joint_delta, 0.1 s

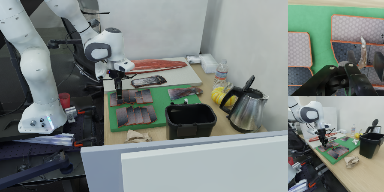R joints 9 -14 -2 -168 0 156 5, 336 41 59, 0 0 -100, -1 100 0, 30. Camera 285 -944 741, 15 81 -57, 98 -18 0

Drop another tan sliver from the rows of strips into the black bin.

R502518502501502518503499
